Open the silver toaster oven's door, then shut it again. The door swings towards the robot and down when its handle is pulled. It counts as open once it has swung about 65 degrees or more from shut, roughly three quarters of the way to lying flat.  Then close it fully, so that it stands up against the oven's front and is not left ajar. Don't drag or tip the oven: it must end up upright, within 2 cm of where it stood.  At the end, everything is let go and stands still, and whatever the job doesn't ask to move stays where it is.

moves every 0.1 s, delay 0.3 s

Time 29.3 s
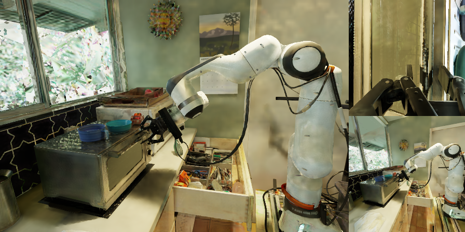C514 R455578459414550490449416517042e600497418

R501499499
R502499499
R502499499
R501499500500500501460
R500500500500500501460
R500500500500500500462
R500500500500500500472
R504502498500500501482
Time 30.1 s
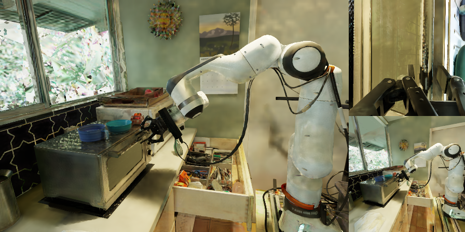C514 R455578459414550491449415516028e600497418

R508503497501500502482
R517506493501500503482
R526510491502500505490
R535516487502499506490
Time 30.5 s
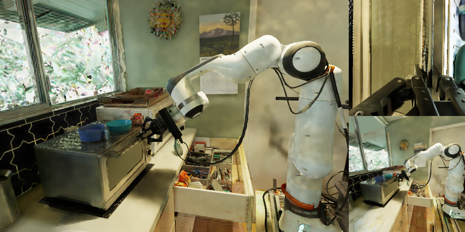C514 R455578459413549491450415516019e600497418

R543521484502499507490
R547527483502498507490
R549533482502498507490
R548538482502498507490
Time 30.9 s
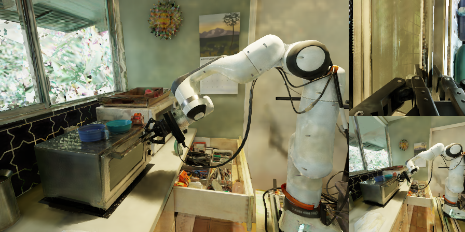C514 R460579458410543493457411515019e604496417

R546541483503499507490
R542546484503499507490
R539548485503499506490
R534551486502498506490
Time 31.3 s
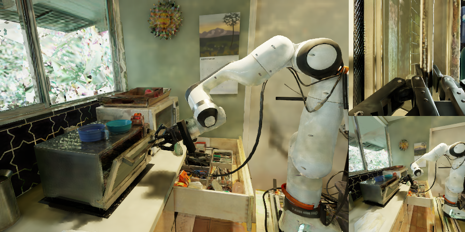C514 R471586454406534494466407512019e610495415

R530553487502498506490
R524552489502499506490
R519549491502499505490
R514543493501499504490
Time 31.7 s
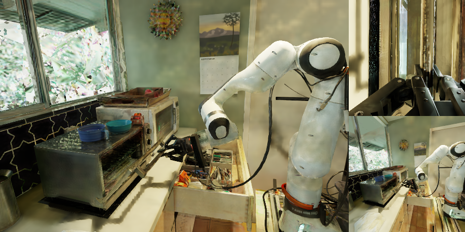C514 R480596452403525495474404509019e611495415

R509537494501499503490
R506531495500499503490
R504527496
R503524497499499502490
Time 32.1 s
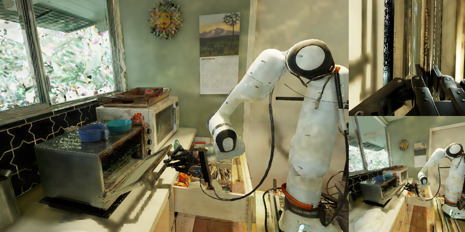C514 R485607450402519496481402506019e605496419

R502522497
R502520497499499501490
R501520497
R501519497499499501490
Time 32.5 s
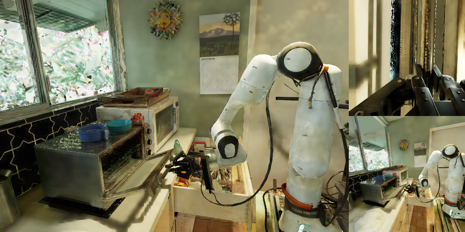C514 R486612450401516496484401505019e600497422

R501517498
R500514498
R500511498
R500509498
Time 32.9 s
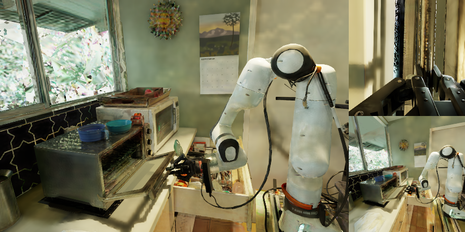C514 R486615449401515495485401504019e597498424

R500508498
R500508498
R500507498
R499506498
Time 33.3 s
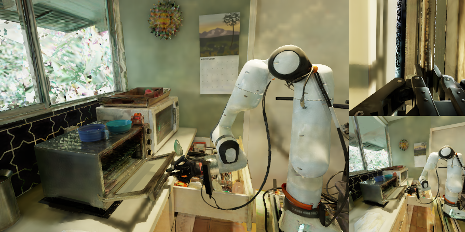C514 R486616449401514495485401504019e595499425

R499504498
R499502498
hold
R499498498
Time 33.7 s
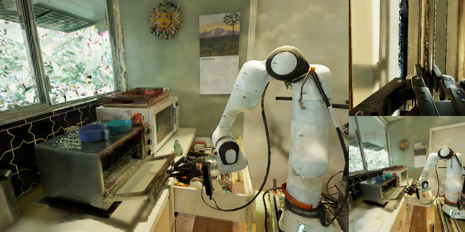C514 R486618449401515495485401505019e594499426

R499497498
R499497498
R499497498
R499497498
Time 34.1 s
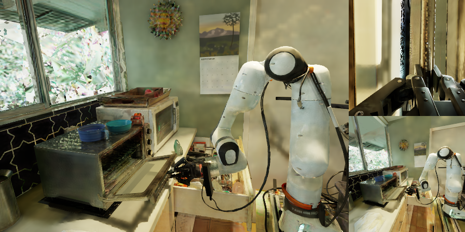C514 R487618449401515495485401506019e594499426

R499497499
R499497499
R499497498
R498492499
R498487499499500498490
R496477499499500496490
R494467500498500495490
R490457501498500494490
R486449503498500494490
R481443504498500495490
R476439506498500496490
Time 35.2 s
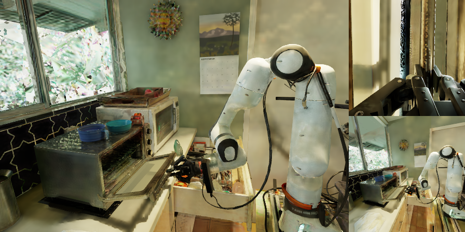C514 R486615449403522494478403507019e599498422

R471440508497501496490
R468443509497501496490
R466450510496502495490
R466458510496502494490
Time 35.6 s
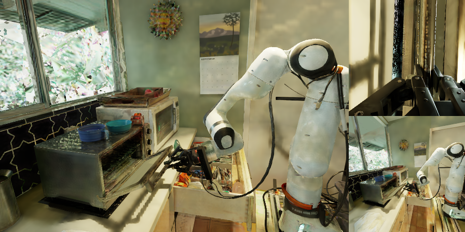C514 R483603450405531493469405508019e609496416

R466466510495502493490
R466471510495501493490
R465475511495501493490
R465478511496501494490
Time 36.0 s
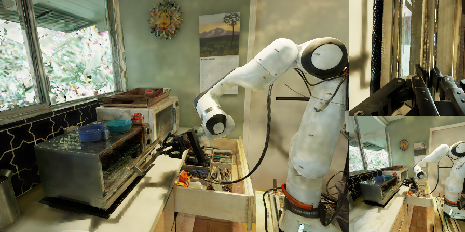C514 R475589453407537493463408510019e611495413

R467483511496502494490
R470487510496502495490
R477492508497502496490
R481494507497502497490
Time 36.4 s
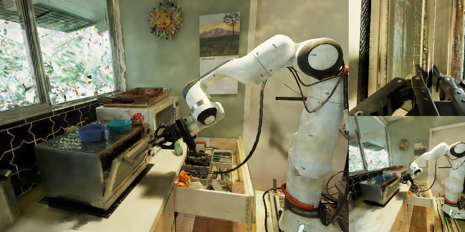C514 R466582455410543491456411512019e608496415

R484496506497502497490
R486498506497501498490
R487498505497501498490
R487499505497502498490
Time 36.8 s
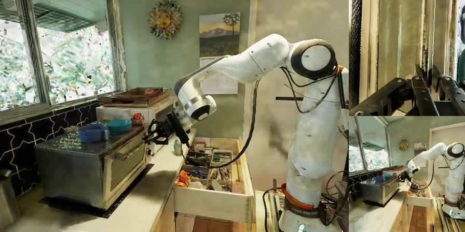C514 R461579457412546491453413513019e605496416

R489499505498502498490
R490500505498502499490
R491500504
R493501504498501499490
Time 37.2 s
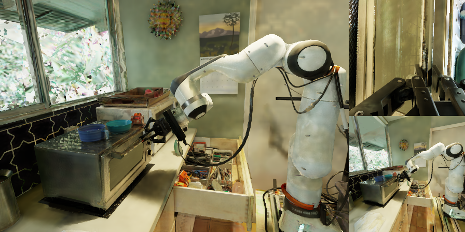C514 R458578458413549490451414514018e602496417

R494501504
R495502503
R497502503
R498502502
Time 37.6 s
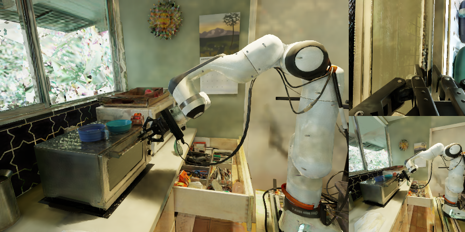C514 R456578458413549490450415514018e601497418

R499503502
R499503502
R499503502
R499503502
R499503502
R499503502
R499503502
R499503502
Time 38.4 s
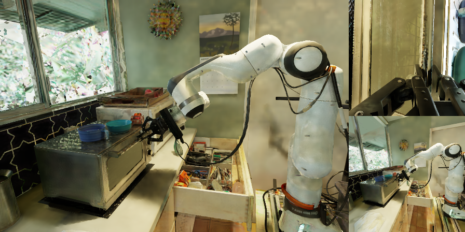C514 R455577459413549490450415515018e601497418

R499503502
R499503502
R500502502500501499518
R501501502500501499518
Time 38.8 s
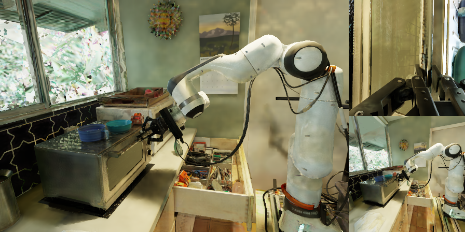C514 R455577459413549490450415516018e601497418

R508497503500501500527
R515493502501500500518
R529484501502499500528
R541476500502498500520
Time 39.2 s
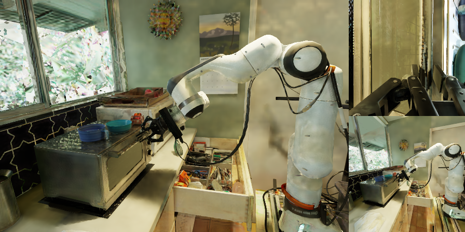C514 R455578459414550491450416518037e601497418

R541477496502498500518
R545476493501497501531
R546479490501496501523
R545482490501496501522
